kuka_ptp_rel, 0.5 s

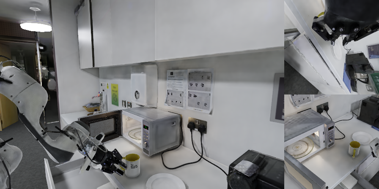R joints -40 -19 11 -158 -112 154 50, 397 -282 102, 39 -75 -54, 19 -51 84, 38. Camera -100 -763 561, 80 59 -13, 59 -81 0

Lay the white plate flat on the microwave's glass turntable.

PTP_REL {A1 -0.06, A2 6.48, A3 -1.80, A4 3.88, A5 -18.23, A6 -1.26, A7 10.06}
GRIP(38.2)
